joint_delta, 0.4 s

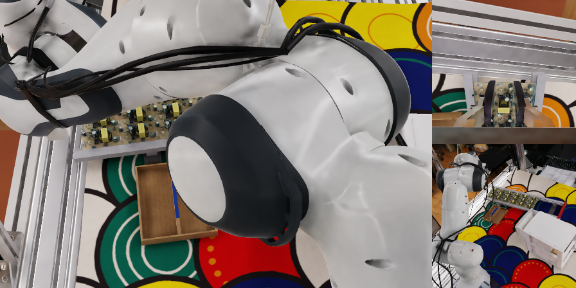R joints 23 43 19 -90 -23 136 -2, 573 441 97, 11 2 -99, 98 15 11, 22. Camera -7 207 892, 54 -3 -84, -2 -100 2

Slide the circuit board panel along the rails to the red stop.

R503510497505498505501499
